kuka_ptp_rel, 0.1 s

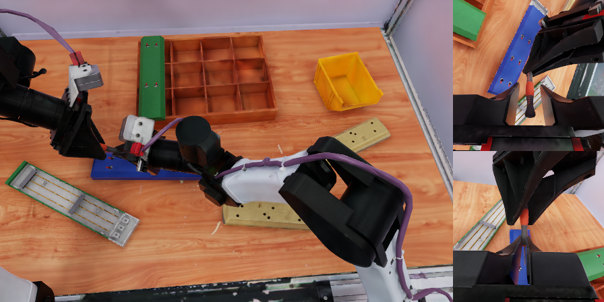R joints 52 126 70 53 -29 -17, 308 201 118, 17 98 -4, 95 -15 26, 9. L joints 6 102 81 -71 48 62, 308 232 140, 5 -75 -66, -82 -41 40, 39. Camera 7 -1 697, 46 -2 -89, -1 -100 2

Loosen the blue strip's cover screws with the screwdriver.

R: PTP_REL {A1 0.08, A2 0.05, A3 0.02, A4 0.05, A5 0.08, A6 0.00}
R: GRIP(0.0)
L: PTP_REL {A1 0.01, A2 -0.03, A3 -0.05, A4 0.04, A5 -0.01, A6 -0.01}
L: GRIP(39.6)
